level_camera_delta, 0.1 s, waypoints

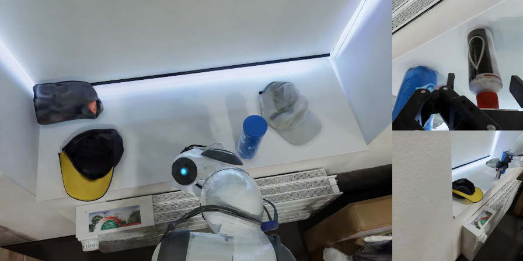R 46 1065 446, 22 86 46, -90 0 43, 71. Camera 1154, 0 89 46, 100 0 0

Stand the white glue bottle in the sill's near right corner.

R500505508500500499501
